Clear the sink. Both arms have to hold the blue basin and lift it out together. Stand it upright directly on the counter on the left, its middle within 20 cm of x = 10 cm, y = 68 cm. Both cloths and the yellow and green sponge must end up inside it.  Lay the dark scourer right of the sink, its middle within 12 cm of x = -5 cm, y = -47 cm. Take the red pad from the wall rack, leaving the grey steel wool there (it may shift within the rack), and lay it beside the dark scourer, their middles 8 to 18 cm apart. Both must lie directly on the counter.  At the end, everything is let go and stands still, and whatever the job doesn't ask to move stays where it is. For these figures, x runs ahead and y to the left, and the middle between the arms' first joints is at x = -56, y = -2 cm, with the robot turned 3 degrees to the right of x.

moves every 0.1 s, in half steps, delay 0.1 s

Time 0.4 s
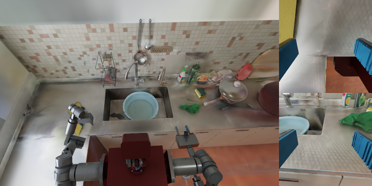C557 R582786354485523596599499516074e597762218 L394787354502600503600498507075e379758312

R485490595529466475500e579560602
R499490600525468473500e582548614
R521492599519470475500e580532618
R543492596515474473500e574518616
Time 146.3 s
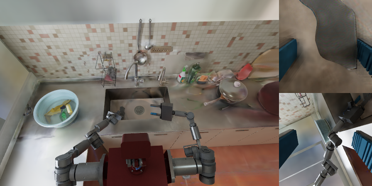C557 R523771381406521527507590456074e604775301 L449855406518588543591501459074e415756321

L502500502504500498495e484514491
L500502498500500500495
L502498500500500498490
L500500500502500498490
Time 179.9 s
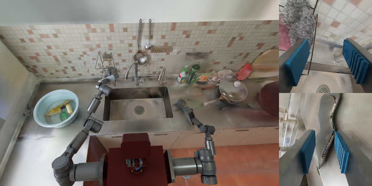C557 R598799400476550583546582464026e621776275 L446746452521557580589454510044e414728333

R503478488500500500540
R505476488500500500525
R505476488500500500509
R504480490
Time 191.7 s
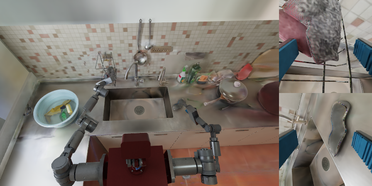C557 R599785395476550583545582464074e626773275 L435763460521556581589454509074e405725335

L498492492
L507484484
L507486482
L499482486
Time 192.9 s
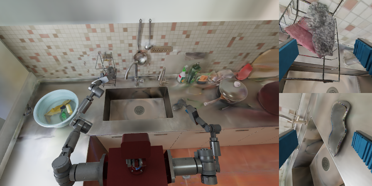C557 R599785395476550583545582464074e626773275 L431750452520556580589455509074e396728333

Le510504500
hold
hold
hold
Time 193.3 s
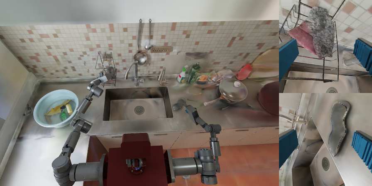C557 R599785395476550583545582464074e626773275 L430749453520555581589455509074e396729333

L508508504
L518514509
L522514509
L522512509
L520512509
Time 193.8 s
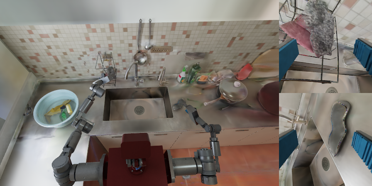C557 R599785395476550583545582464074e626773275 L434753454520556580589455509074e400728334

L522512509
L523512511
L519512511
L520512509
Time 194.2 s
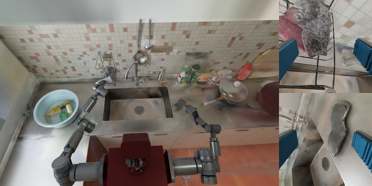C557 R599785395476550583545582464074e626773275 L439756456520556580589455509074e404726334

L522512509
L524512509
L520510509
L512516509502502498500
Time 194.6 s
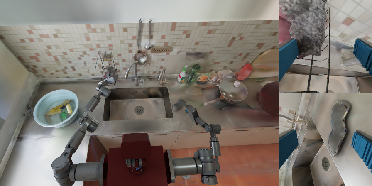C557 R599785395476550583545582464074e626773275 L443760458520556580589455510074e409724335

L502524508504500498500
L500520504
L498514502504500500500
L494512504
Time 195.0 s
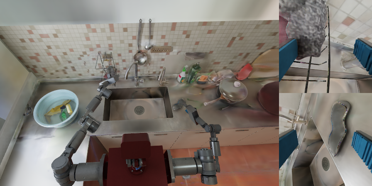C557 R599785395476550583545582464074e626773275 L443761460521553582589454507074e410725335

L484510501
L474506501
L474506501496500502500
L472502501
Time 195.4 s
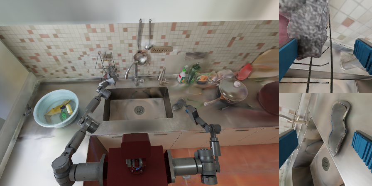C557 R599785395476550583545582464074e626773275 L442761460522552582588453506073e408726334

L466502502
L472502501
L482500501
L498492494
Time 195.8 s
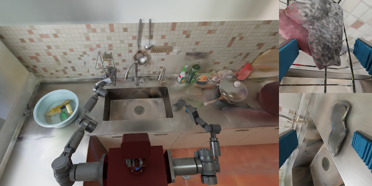C557 R599785395476550583545582464074e626773275 L434763460521554582589454507074e405726334

L507482484
L505486482
L497484486
L491478488
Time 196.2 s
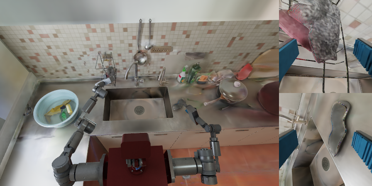C557 R599785395476550583545582464074e626773275 L435760457521554581589454508074e402729334

L491476490
L491478490
L491478490
L489478489
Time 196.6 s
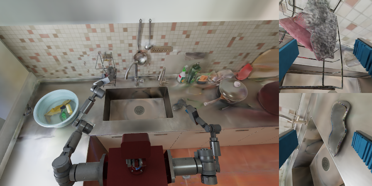C557 R599785395476550583545582464074e626773275 L433754455520554582589455508074e398730333

L488478491
L490478492
L496488494
hold
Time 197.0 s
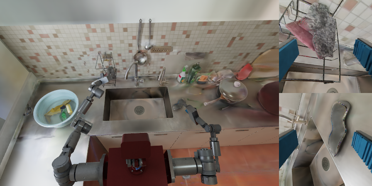C557 R599785395476550583545582464074e626773275 L431751453521554581589455508074e396730333

hold
hold
hold
L496508508505506510460
L491514518511514521460
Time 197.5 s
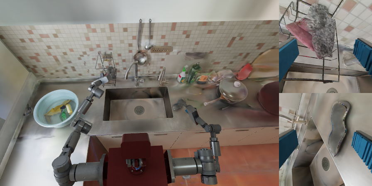C557 R599785395476550583545582464074e626773275 L431751453521553582590457505051e396730333

L491516520513514523460
L489516517513512523462
L491518518513514525479
L491518518511514523500
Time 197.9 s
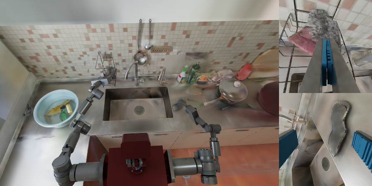C557 R599785395476550583545582464074e626773275 L429754458520549585596474492000e394731332

L491518518511514523500
L491514520513514523500
L491516520513514525500
L491516518513514525500
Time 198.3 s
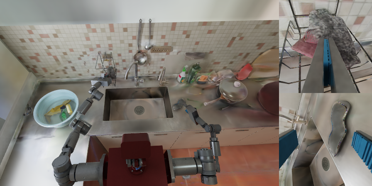C557 R599785395476550583545582464074e626773275 L427759461521545587598494480000e395730333

L495520516507508512500
L501522512
L506514508
L502512506
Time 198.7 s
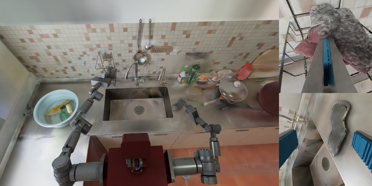C557 R599785395476550583545582464074e626773275 L426764464521544588597500477000e397729334

L502514506
L502514502
L500512500
L500508500
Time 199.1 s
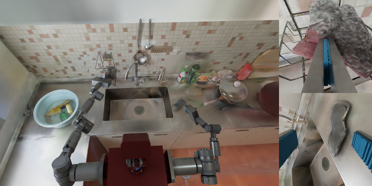C557 R599785395476550583545582464074e626773275 L426764465522542588597500476000e399728334

L500508500
L500506496498496500500
L502504490498492500500
L501506484496488502500
